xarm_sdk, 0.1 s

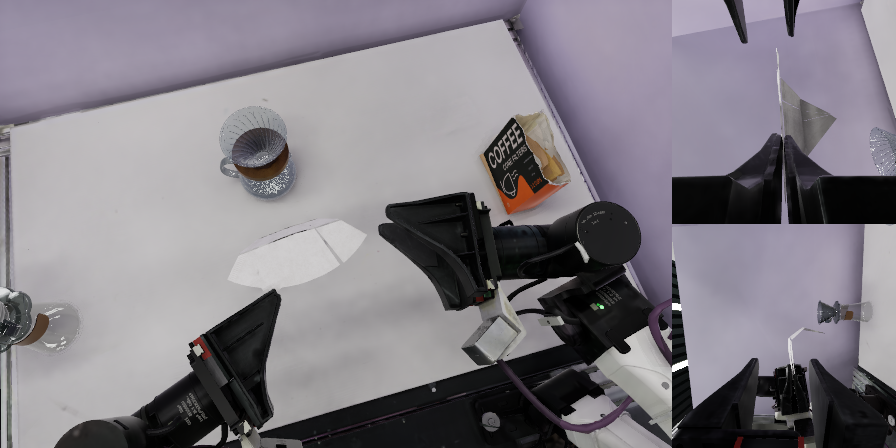R 262 -98 344, 18 98 4, -1 4 -100, 47. L 215 45 335, 37 -93 -5, 10 10 -99, 1. Camera 138 -3 781, 31 -8 -95, -25 -97 0
right.set_servo_cartesian([262.4, -98.3, 343.6, -87.9, 1.1, -10.5])
right.set_gripper_position(454)
left.set_servo_cartesian([215.2, 44.6, 334.9, -93.2, 7.6, -158.8])
left.set_gripper_position(5)

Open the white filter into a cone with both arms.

right.set_servo_cartesian([244.6, -99.4, 330.4, -85.3, 12.6, -7.8])
right.set_gripper_position(460)
left.set_servo_cartesian([204.0, 47.4, 335.8, -92.3, 5.8, -166.2])
left.set_gripper_position(0)
